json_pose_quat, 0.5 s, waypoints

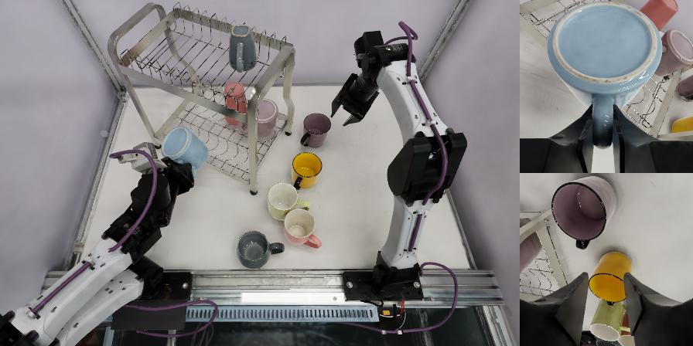R 435 -218 190, 32 8 -94, -52 -81 -25, 39. L 277 219 183, 97 0 -24, 11 -89 44, 15. Camera -126 2 848, 50 2 -87, 0 -100 -2
{"right": {"position": [0.435, -0.218, 0.190], "rotation": [0.089, -0.941, 0.292, -0.144], "gripper": 0.039}, "left": {"position": [0.277, 0.219, 0.183], "rotation": [0.145, 0.766, 0.183, 0.599], "gripper": 0.015}}

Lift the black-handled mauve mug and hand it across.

{"right": {"position": [0.461, -0.213, 0.158], "rotation": [-0.014, -0.958, 0.211, -0.192], "gripper": 0.040}, "left": {"position": [0.327, 0.256, 0.184], "rotation": [0.109, 0.719, 0.152, 0.669], "gripper": 0.000}}
